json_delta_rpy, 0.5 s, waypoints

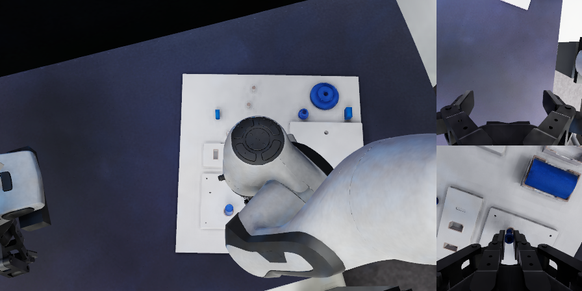R 331 -83 56, 1 0 -100, -100 -4 0, 11. L 325 256 304, -3 -1 -100, -100 -1 3, 85. Camera 166 19 990, 27 -8 -96, -28 -96 0

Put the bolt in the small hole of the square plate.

{"right": {"position": {"x": -1.7, "y": 0.6, "z": -4.8}, "rotation": {"roll": 0.0, "pitch": 0.3, "yaw": 0.0}, "grip": 0.00}}
